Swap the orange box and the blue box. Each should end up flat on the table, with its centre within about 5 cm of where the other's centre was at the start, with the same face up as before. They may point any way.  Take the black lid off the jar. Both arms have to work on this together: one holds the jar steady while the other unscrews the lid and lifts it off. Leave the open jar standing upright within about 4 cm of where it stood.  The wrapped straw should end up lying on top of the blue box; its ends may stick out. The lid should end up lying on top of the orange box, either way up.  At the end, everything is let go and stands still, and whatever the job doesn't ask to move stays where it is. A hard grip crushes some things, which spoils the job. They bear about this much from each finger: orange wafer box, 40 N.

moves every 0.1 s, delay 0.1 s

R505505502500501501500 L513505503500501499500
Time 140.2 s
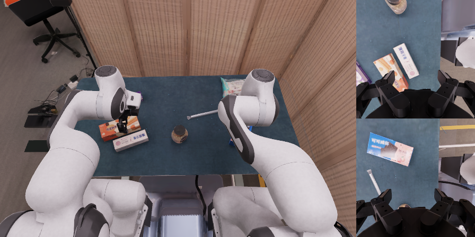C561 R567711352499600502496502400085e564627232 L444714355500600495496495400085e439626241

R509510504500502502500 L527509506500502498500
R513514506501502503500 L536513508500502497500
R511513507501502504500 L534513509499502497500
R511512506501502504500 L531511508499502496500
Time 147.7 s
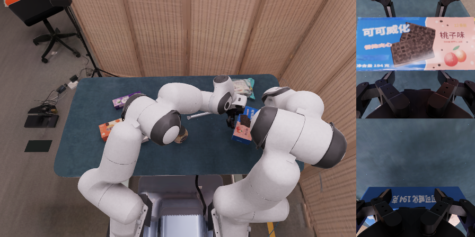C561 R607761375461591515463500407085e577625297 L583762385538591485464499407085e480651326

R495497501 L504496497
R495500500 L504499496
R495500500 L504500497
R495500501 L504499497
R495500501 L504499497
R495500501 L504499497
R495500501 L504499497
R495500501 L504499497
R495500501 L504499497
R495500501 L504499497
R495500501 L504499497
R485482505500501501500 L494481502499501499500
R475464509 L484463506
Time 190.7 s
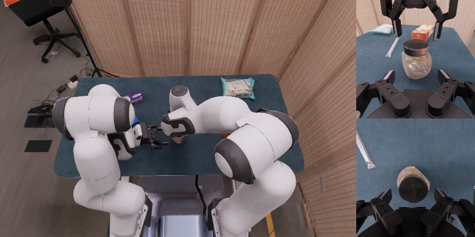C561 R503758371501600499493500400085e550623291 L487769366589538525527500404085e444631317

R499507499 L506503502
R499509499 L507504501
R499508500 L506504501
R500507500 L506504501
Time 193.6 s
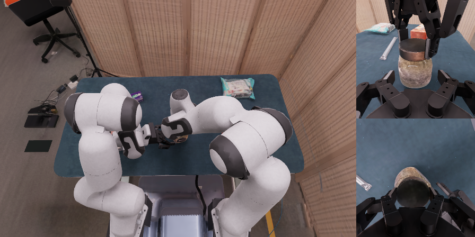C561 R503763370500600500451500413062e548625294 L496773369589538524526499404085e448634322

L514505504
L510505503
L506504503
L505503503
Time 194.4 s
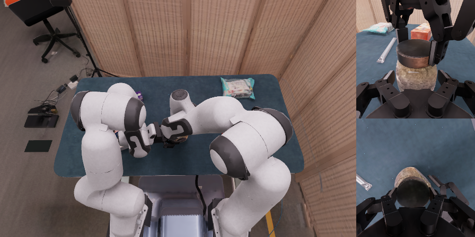C561 R503763370500600500451500413062e548625293 L503774371589538524527499404085e451636323

L505503502
L503502501
L500502501
L500502501
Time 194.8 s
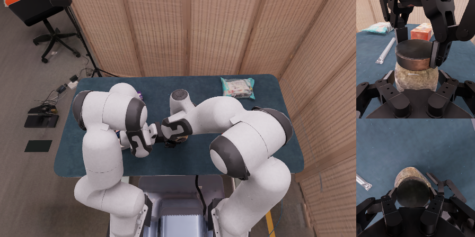C561 R503763370500600500451500413062e548625293 L504775371589538524527499404085e452636324

L500502501
L500502501
hold
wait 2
L500500500500500500460
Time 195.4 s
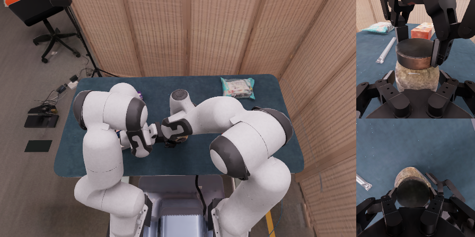C561 R503763370500600500451500413062e548625293 L504775371589538525527500404085e452636324

L500500500500500500460
L500500500500500500460
L500500500500500500460
L500500500500500500460
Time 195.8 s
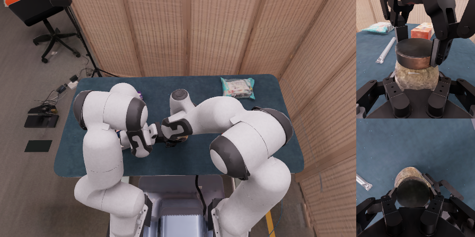C561 R503763370500600500451500413062e548625293 L504775371589538525527500404067e452636324

L500500500500500500460
L500500500500500500460
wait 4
R500500500500495500490
R500499500500490500490
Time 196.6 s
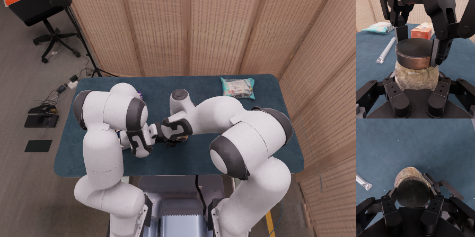C561 R503763370500600500453500412062e548625293 L504775371589538525527500404067e452636324

R500499500500477500490
R500498500499465500490
R500498500499455501490
R500498500499449501490
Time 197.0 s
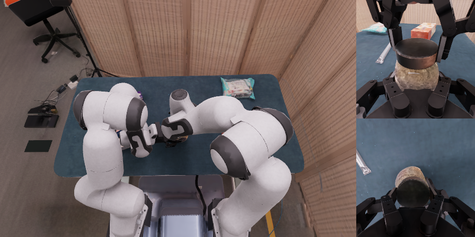C561 R503763370501600500492500400062e548625294 L504775371589538525527500404067e452637324

R500499500500446501490
R499499500500447501490
R500499500500468500490
R500499500500467500490
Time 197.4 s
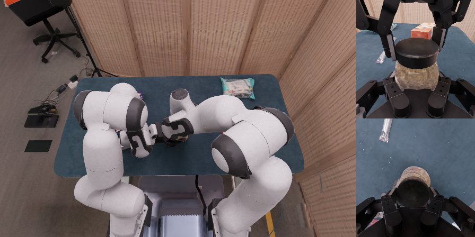C561 R503762371500600500560500420062e549625294 L504775371589538525527500404067e452637324

R500501500500453500490
R500500500499466501490
R500499500499483501490
R500493499500492500490
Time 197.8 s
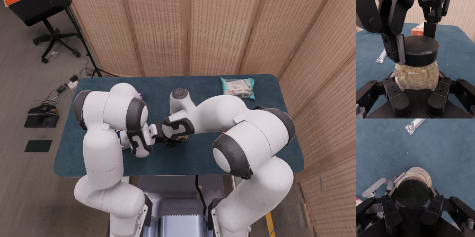C561 R503762371500600500591500459062e550624294 L504776371589538525527500404067e452637324

R500489499500495500490
R500492499
R500495499
R501496500
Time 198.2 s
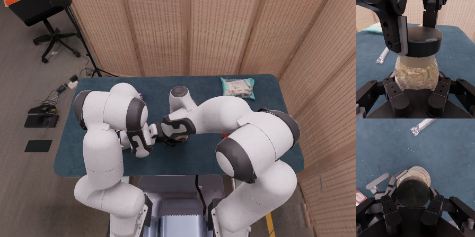C561 R503758370500600500594500466062e551623291 L504775371589538525527500404067e452637324

R501493501
R501492501
R500494500
R501495500
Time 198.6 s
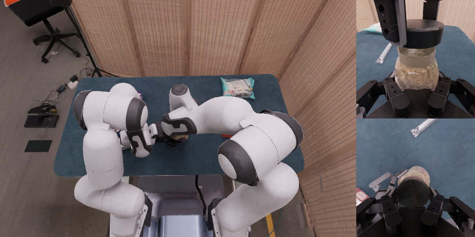C561 R503755370500600500594500465062e552623289 L505775371589538525527500404067e452637324

R501497500
hold
hold
R500502501
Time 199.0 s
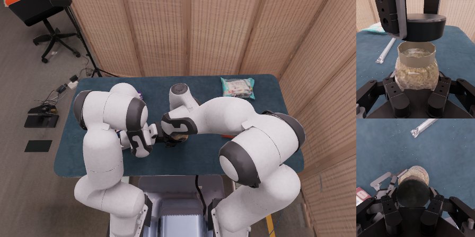C561 R503753370500600500594500465062e553622288 L504775371589538525527500404067e452637324

hold
hold
hold
hold
R511500501 L500500500500500500518
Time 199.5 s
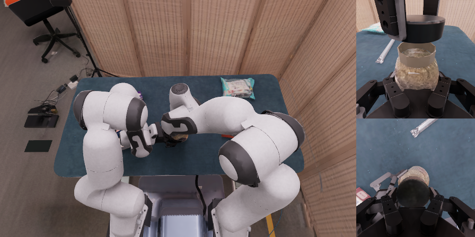C561 R503754371500600500594500465062e553622289 L504775371589538525527500404067e452637324

R522501502 L500500500500500500518
R529501502 L500500500500500500518
R527500500 L500500500500500500513
R524499500
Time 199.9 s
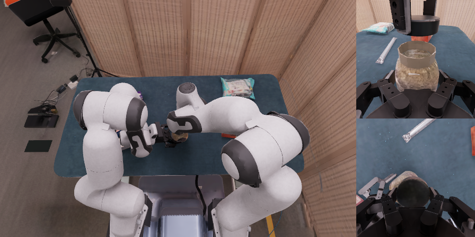C561 R512754372500600500594500465062e555622288 L504775371589538525527500404083e452636324

R526500501
R527500501 L488495497
R526501500 L476488494
R525500500 L468483492
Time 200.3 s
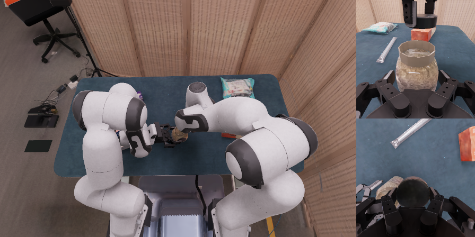C561 R523754373500600499594500465062e558621286 L502774371589538525527500404085e451635323

R526500501 L470482492
R524500501 L482477496499501504500
R522500501 L490469501498501507500
R516500500 L496470503498500507500
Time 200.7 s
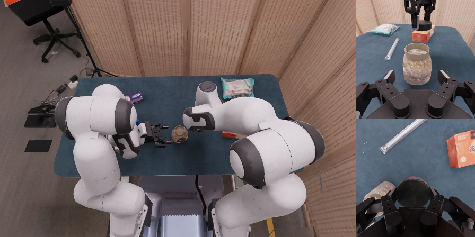C561 R533755374500600499594500465062e560621285 L491766369588541525527500404085e445629314

R516500500 L505475504498501508500
R517500500 L512479507497501510500
R518499500 L518472512497501512500
R521500500 L520476514497500512500
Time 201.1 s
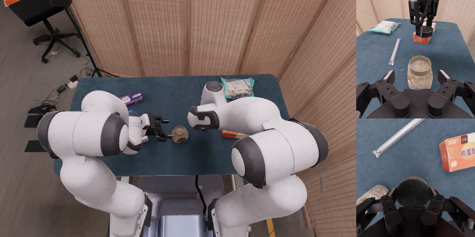C561 R539755374500600499594500465062e562620285 L494754372582552523526501404085e444622297

R524500500 L520487515496500512500
R528500501 L526496519497501511500
R527500501 L528498522497501511500
R525500501 L526503521497501511500
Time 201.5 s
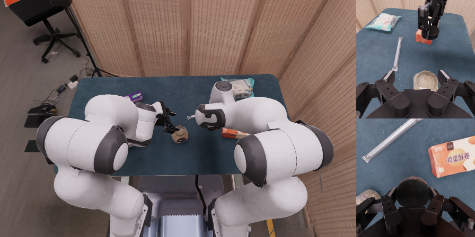C561 R550755375500600500594500465062e564620284 L503748378573565520526501403085e446620291

R526501501 L525502521497500511500
R527500501 L526501521498500510500
R526501501 L526502520498501510500
R525501501 L526502522497500510500
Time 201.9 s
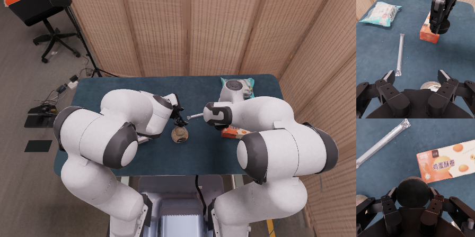C561 R560755376500600500594500465062e565620284 L513749387563576517525501403085e452623297

R526501502 L526502522497500511500
R527501502 L527502521498500511500
R526501502 L527502521497500511500
R525501502 L526501521497500510500
